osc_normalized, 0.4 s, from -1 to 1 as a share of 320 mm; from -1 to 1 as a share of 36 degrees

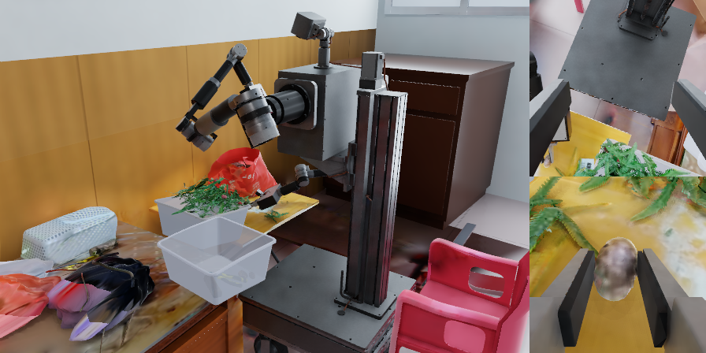R 433 -129 22, 81 31 -49, 36 -93 1, 21. L 232 -11 464, -52 -12 -85, -33 94 8, 52. Camera -795 1445 896, 55 -76 -34, -81 -59 0

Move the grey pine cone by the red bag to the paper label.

[-0.172, 0.121, -0.005, 0.023, 0.009, 0.245, 1.00, 0.000, 0.000, 0.000, 0.000, 0.000, 0.000, -0.27]
